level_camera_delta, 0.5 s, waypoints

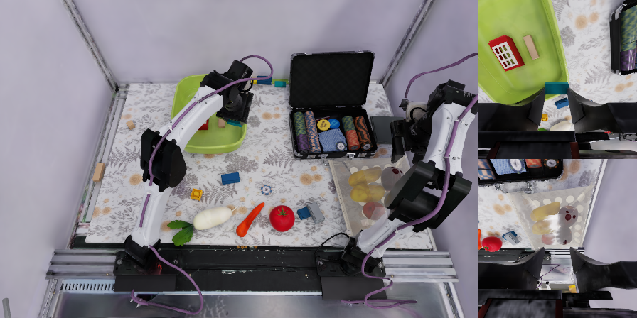R 467 750 443, -1 98 19, 100 1 -1, 59. L -28 796 630, 13 88 46, 96 0 -27, 50. Camera 950, -2 86 51, 100 2 0

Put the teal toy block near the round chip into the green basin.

R500500499500500500501 L432583522502467500487
